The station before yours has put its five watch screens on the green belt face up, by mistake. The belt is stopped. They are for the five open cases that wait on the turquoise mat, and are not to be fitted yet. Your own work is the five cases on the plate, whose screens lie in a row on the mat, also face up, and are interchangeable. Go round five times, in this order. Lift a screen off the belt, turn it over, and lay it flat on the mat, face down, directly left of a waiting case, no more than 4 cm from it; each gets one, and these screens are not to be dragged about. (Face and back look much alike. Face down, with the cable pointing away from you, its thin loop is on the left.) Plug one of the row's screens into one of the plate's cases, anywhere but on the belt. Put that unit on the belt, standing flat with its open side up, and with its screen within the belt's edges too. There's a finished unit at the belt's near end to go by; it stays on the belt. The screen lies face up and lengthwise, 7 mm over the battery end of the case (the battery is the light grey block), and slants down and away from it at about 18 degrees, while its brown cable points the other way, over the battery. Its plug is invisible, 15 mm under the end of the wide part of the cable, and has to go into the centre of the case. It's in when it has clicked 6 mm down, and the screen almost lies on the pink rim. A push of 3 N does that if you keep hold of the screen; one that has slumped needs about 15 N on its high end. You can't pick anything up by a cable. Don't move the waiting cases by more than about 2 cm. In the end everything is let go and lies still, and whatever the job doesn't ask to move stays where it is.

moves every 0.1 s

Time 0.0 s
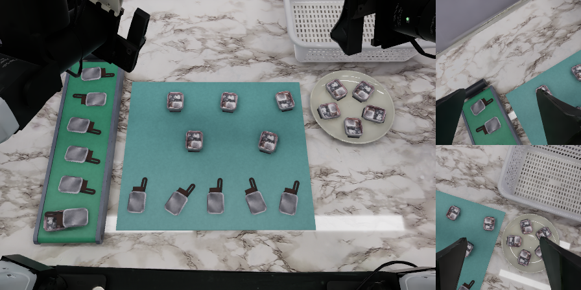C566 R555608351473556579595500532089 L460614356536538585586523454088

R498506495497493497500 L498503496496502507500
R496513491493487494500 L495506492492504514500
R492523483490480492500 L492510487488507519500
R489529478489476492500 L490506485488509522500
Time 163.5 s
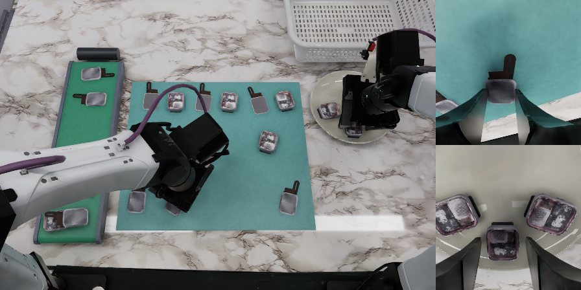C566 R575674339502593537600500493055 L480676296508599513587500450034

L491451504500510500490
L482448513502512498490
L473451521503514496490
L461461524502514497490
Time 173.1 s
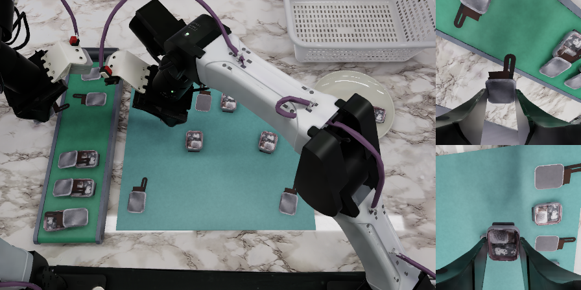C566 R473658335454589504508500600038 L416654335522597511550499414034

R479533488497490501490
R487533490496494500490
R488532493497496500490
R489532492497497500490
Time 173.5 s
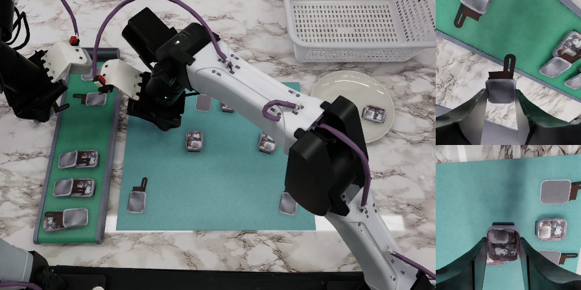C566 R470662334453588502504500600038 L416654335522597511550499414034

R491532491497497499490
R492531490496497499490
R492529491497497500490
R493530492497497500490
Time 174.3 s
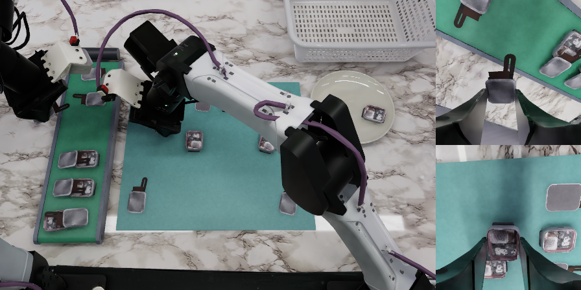C566 R469668334454589502504500600038 L416654335522597511550499414034

R494518491497497500490
R494518491497498500490
R495518490497498499490
R495518490496497499490
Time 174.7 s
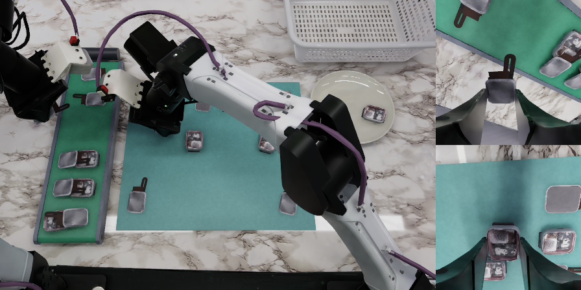C566 R469669334453588502504500600038 L416654335522597511550499414034

R495517491496498499490
R497513493497498499490
R498506497
R499498500
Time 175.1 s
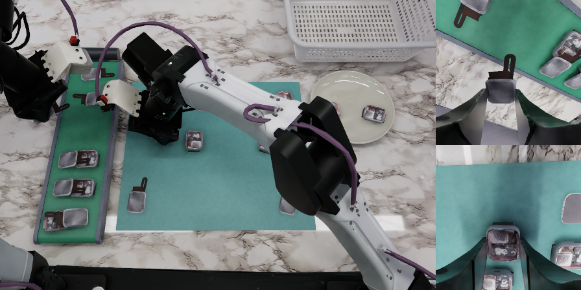C566 R468674331454589498502504600038 L416654335522597511550499414034

R499496501
R500496502
R500496501
R500496501
R500496501
R500496501
R500496501
R500497501
R500497501
R500497501
R500497501
R500497501
R500497501
R500497501
R500497501
R500497501501500501515
R500497501501500501515
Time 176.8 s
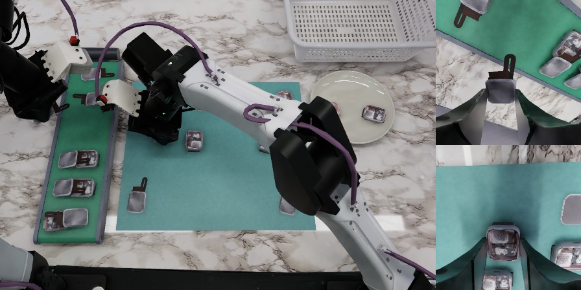C566 R467674332454589498501503600045 L416654335522597511550499414034

R500497501500500501513
R500497501
R501498500
R501498500
R500498500
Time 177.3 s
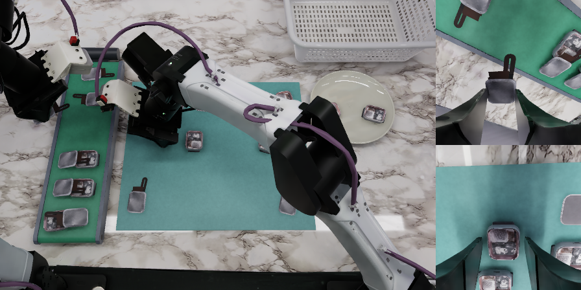C566 R467674332454589498501503600051 L416654335522597511550499414034

R500493501
R500489501
R501481501
R500472501
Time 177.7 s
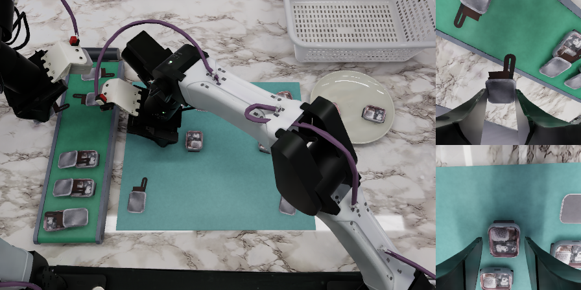C566 R467672332454589498501503600051 L416654335522597511550499414034

R505458501501506501500
R510450499502512502500
R526458495501516501500
R539470494501518501500
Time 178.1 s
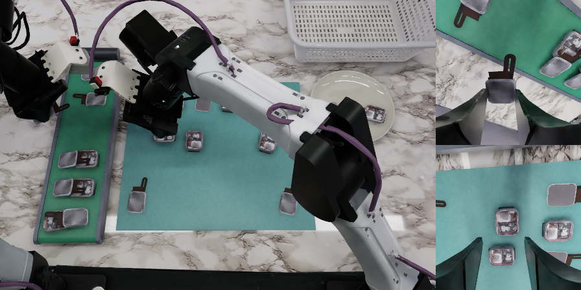C566 R470658330450587502507501600051 L416654335522597511550499414034

R547485497501518500500
R534497504501515500500
R532503509502515501508
R532506508503515502508
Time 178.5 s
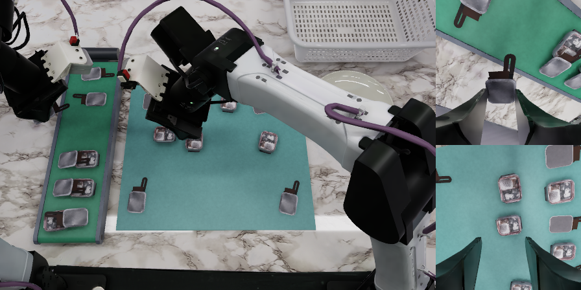C566 R482653327450586509519501598056 L416654335522597511550499414034

R542508502502516502506
R531501504503514502500
R528496507504514504500
R530497509505515504500
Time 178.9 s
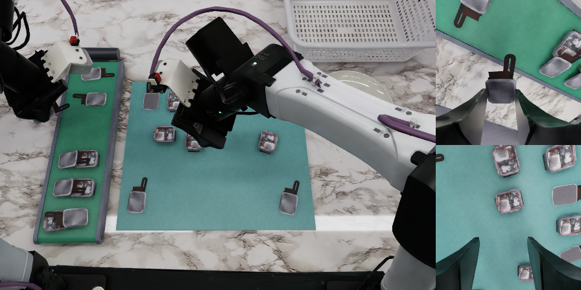C566 R493653324449584515528500596059 L416654335522597511550499414034

R541505504503516503500
R534505505502514502500
R533502507502514503500
R533502506502514504500
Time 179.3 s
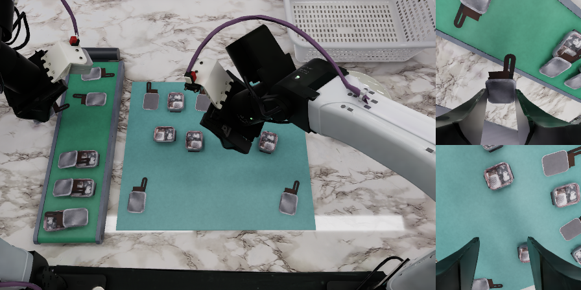C566 R505652323448582523539499592059 L416654335522597511550499414034

R541505501501515503500
R532505501501512502500
R531502503501512504500
R532503503501512505500
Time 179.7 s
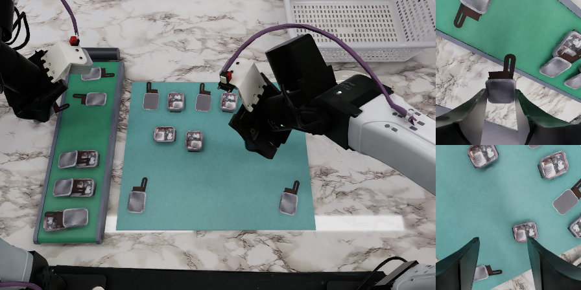C566 R517651322448580530549498587059 L416654335522597511550499414034

R540507498500513505500
R532505499499511504500
R528503501499507503500
R524504501498504502500
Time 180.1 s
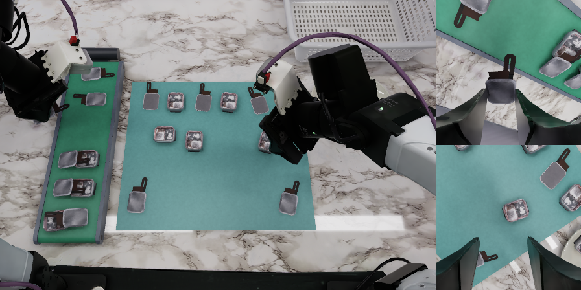C566 R528650320448577537557499582059 L416654335522597511550499414034

R525509498497501501500
R526510496497501499500
R520509495497499499500
R515510493496498498500
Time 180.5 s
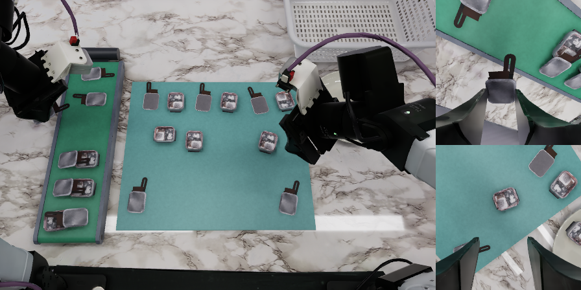C566 R535649320448575540559498580059 L416654335522597511550499414034

R513511493495498498500
R512512494495499498500
R512513494495499498500
R512512494495499498500
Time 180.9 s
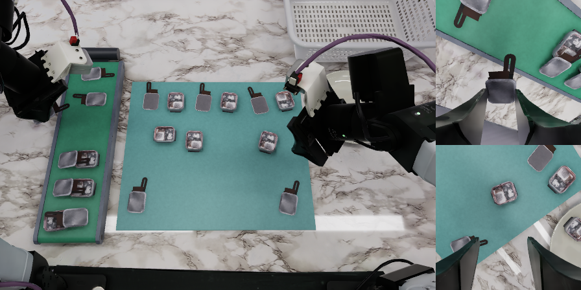C566 R538649320448576539558498581059 L416654335522597511550499414034

R511511494495499499500
R510511494495500499500
R507512494495500499500
R504512495495499499500
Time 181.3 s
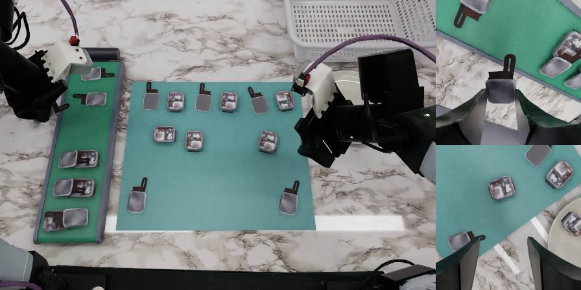C566 R541649319447575539558498581059 L416654335522597511550499414034

R502512496495499499500
R502512496495500498500
R502512496494500498500
R503512496494501498500
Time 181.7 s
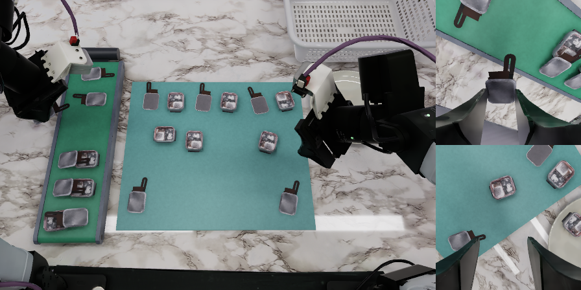C566 R541649319447576539557498582059 L416654335522597511550499414034

R503511497495501498500
R502510498496501499500
R501508499497500499500
R501505500
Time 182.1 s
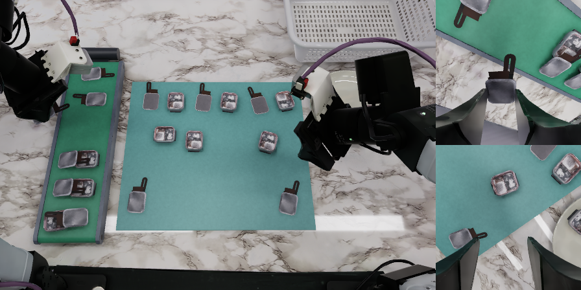C566 R541651318448578536558501582059 L416654335522597511550499414034

hold
hold
R500498501
R500498501
R500498501
R499498501
R499498501
R499498501
R499498501
R499498501
hold
hold
R500498501
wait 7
L507501500501506497490
L514502499502513494490
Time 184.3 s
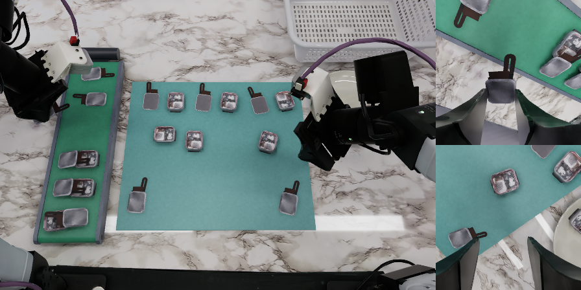C566 R541652318448578535558501582059 L416654335522597511549499413034

L526504499503519492490
L537505499504523490490
L548505500505523489490
L555504502507522489490
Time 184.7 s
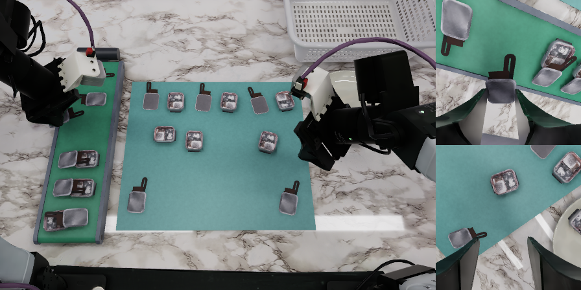C566 R541652318448578535557501582059 L424657333530595506533496406034

L550502502507519490490
L549499503508517490490
L549497504510516489490
L548496504510515490490
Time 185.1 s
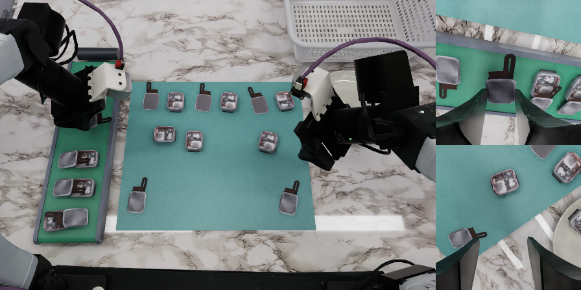C566 R541652318448578535557501582059 L437660332538593504518497402034

L551497504510516489490
L552497505510516489490
L549497505509515489490
L545499504508511491490
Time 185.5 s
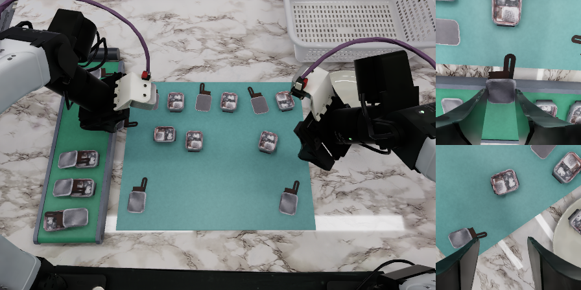C566 R541652318448578535557501582059 L451661332544590503504502400034

L538499504506507493490
L533501503504504495490
L528501502502501495490
L523502502501500496490
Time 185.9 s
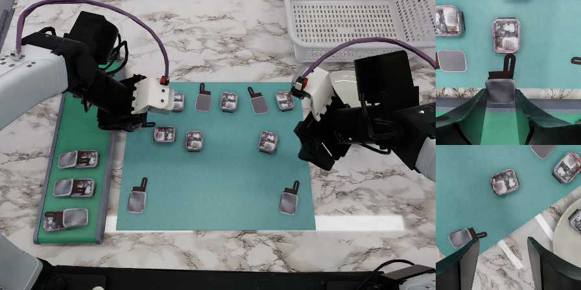C566 R541652318448578535557501582059 L459662333547588505499506400034

L517505500500499496490
L513508500500500497490
L510510499
L510511500
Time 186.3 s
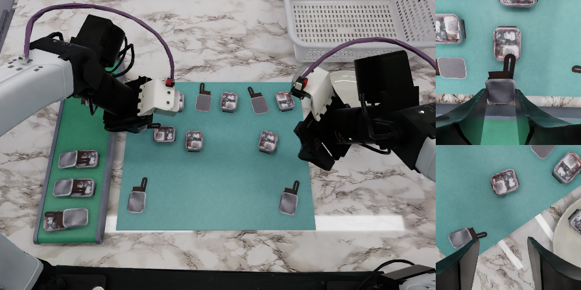C566 R541652318448578535557501582059 L461663332548588506499507400034

L510511500
L510510500
L509507500
L508504500
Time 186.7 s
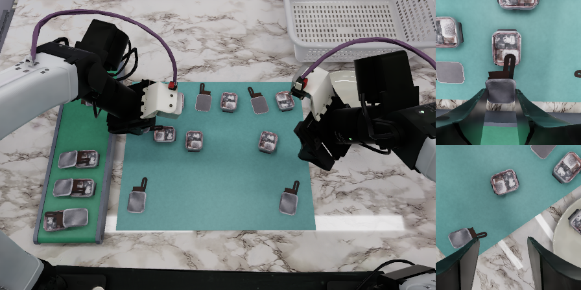C566 R541652318448578535557501582059 L462666333548588506499507400034

L507502500
L506502499
L506502499
L506502498
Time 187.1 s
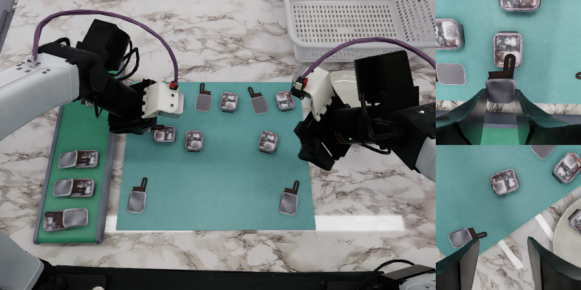C566 R541652318448578535557501582059 L463666333548587506499507400034

L505502498
L503501498
hold
hold
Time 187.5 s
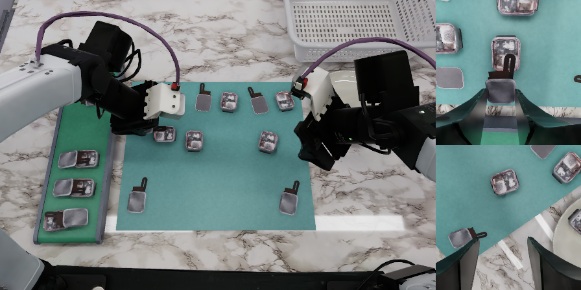C566 R541652318448578535557501582059 L463666332549587505499506400034

hold
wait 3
L501501501
L503502502499500500490
L502504502498500500490
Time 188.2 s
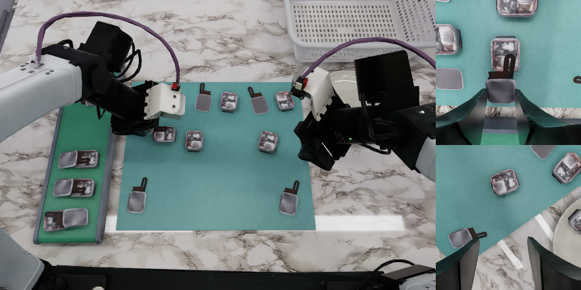C566 R541652318448578535557501582059 L464667332549587504499505400034

L502505501498500501490
L502502502
L502498503
L502496503
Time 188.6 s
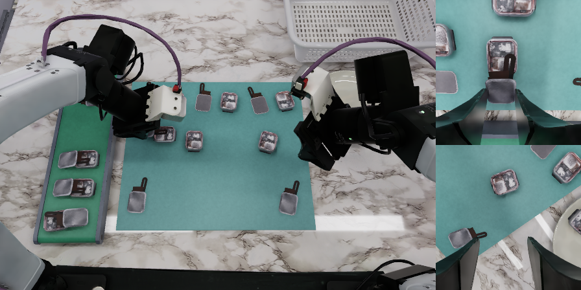C566 R541652318448578535557501582059 L464669332549587502499503400034

L502496504
L501499503500500500490
L501502502499500501490
L501503502
L501504502498500501490
L500504502
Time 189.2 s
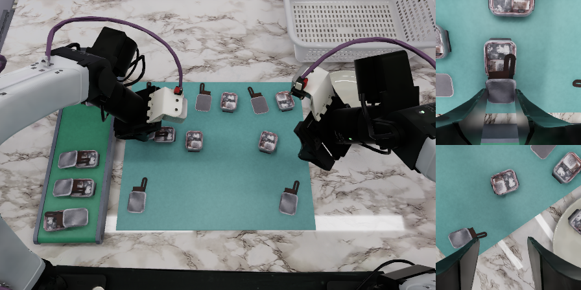C566 R541652318448578535557501582059 L464671331548588500499501400034

L500503502
L500500503
L500499503
L500499503
L500499503
L500499503
L500499503
L500499503
L500499503
L500498503
L499498503
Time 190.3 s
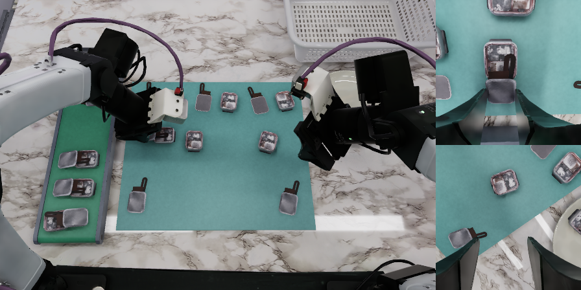C566 R541652318448578535557501582059 L464672331548588499499500400034

L499498503
L500498502
L500499502
L499499502
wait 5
L499503500
L499506500
L499509500
L498511499
L498511499
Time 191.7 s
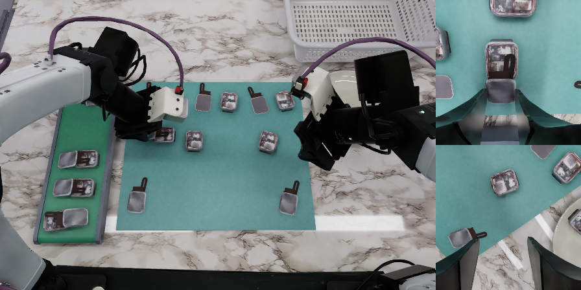C566 R541652318448578535557501582059 L464671332548588500499500400034

L498511499
L498511498
L497510496
L497509495
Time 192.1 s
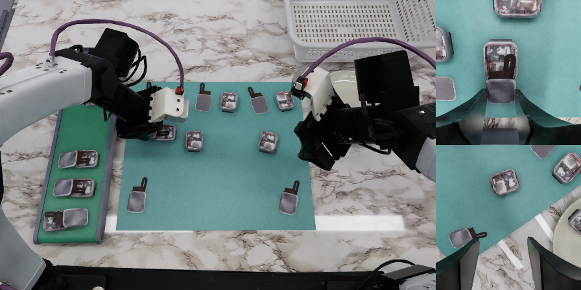C566 R541652318448578535557501582059 L464673332549587501499502400034

L498507495
L498504495
L498504495
L499498496
L500492497500500500490
L499493497
L500493497
L500493497
L500493497
L499493497
L499493497
L500493497
L500493497
L500494497
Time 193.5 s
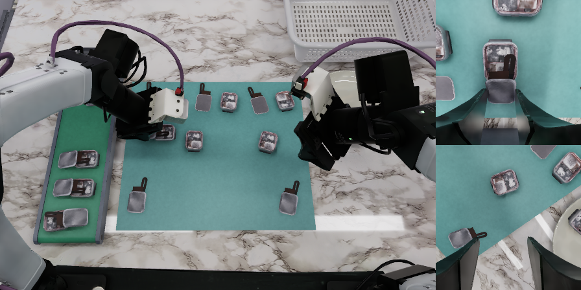C566 R541652318448578535557501582059 L464673332548588502499502400034

L501494498
L501496499
L501498499
hold
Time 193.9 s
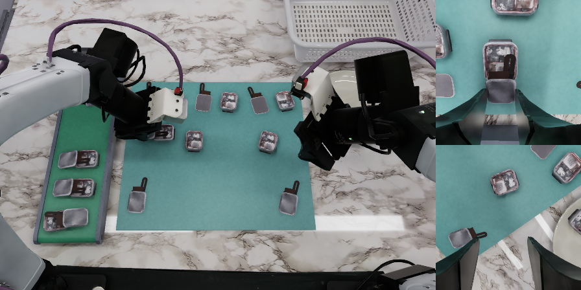C566 R541652318448578535557501582059 L464672332548588502499502400034

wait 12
L501503500499500500490
L501507499497500500490
L501507499498500500522
L500507499498500500522
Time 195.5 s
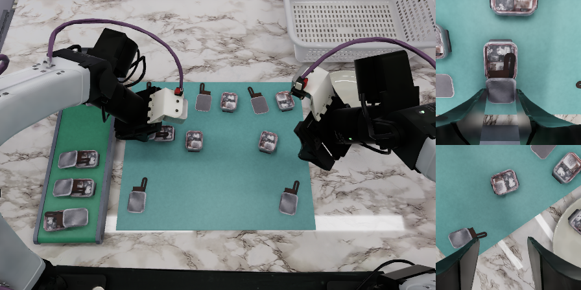C566 R541652318448578535557501582059 L464672332548588501499502400045

L500507499498500500519
L500507499
L500507499
L500507499
L500506499
L508507501497499506500
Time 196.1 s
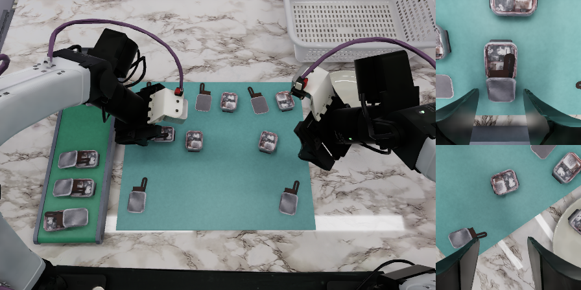C566 R541652318448578535557501582059 L464672331548588501499501400055

L514507502497499511500
L515504504498499511500
L511500507500498513500
L504498507501496514500
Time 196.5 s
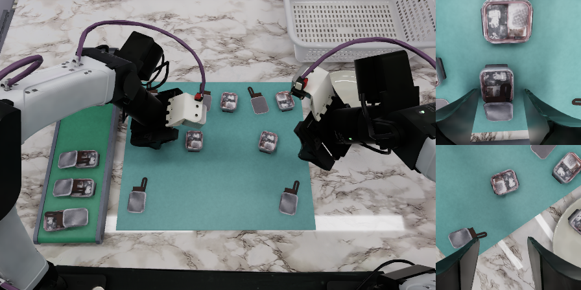C566 R541652318448578535557501582059 L471674331542591497496498400055

L501499507500496514500
L502500505500496514500
L499499505500496512500
L497500505501496511500
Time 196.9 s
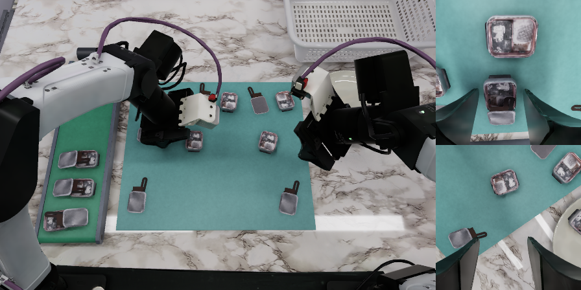C566 R541652318448578535557501582059 L474675331534594497497498400055

L498500506501497511500
L499501506501497511500
L499500506501498509500
L496499505501497507500
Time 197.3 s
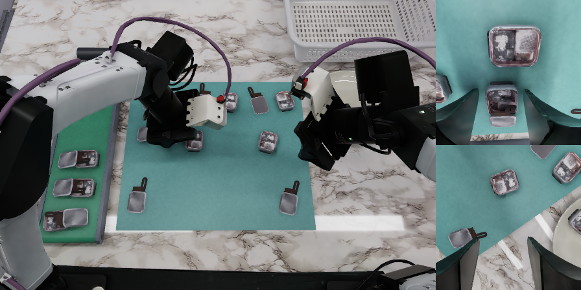C566 R541652318448578535557501582059 L475676332529596497498497400055

L494498504501498506500
L493498505501498505500
L493498505501498505500
L494498505502498505500
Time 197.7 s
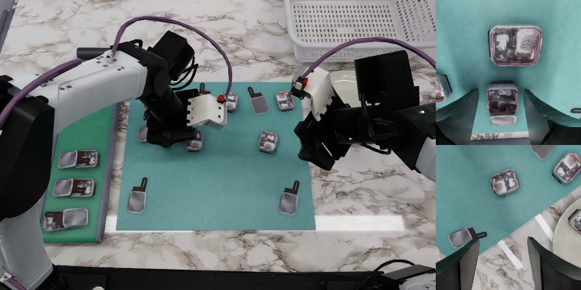C566 R541652318448578535557501582059 L475676332527596497499497400055

L495498504502498504500
L496498503501499503500
L498498502
hold
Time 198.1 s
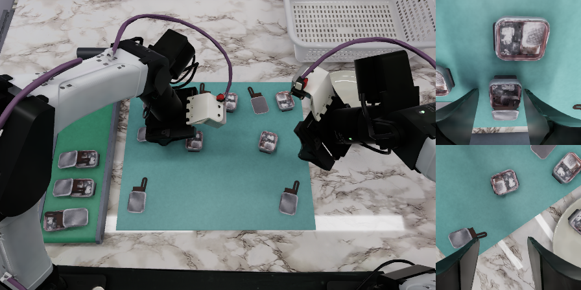C566 R541652318448578535557501582059 L474675333524597499500498400055

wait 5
L500502497
L499502494500499499500
L499502495
L499502494
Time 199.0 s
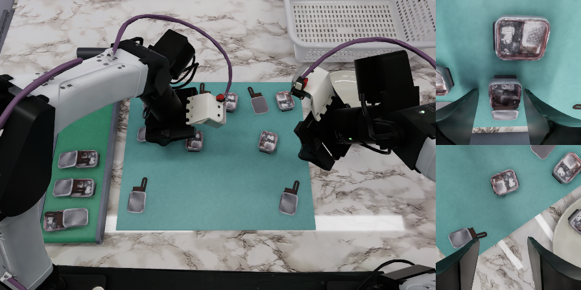C566 R541652318448578535557501582059 L473675333524597498500498400055

L499501495
L499501496
L499500496
L499500496
L500499496
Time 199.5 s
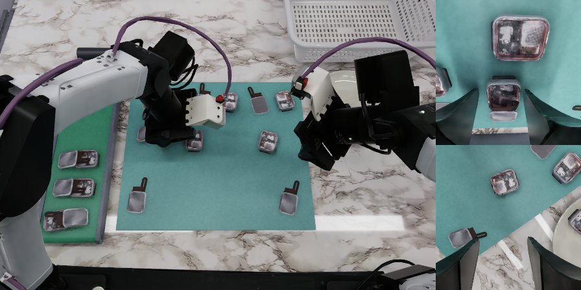C566 R541652318448578535557501582059 L473676332524597499501498400055

L500498497
L500498497
L500498497
L500498498
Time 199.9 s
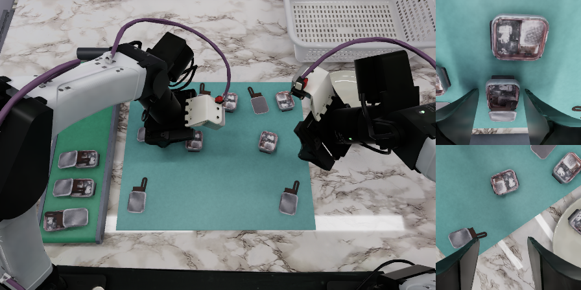C566 R541652318448578535557501582059 L473676332524597499501499400055

L500498498
L500498498
L501499499
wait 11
L500499501500500500473
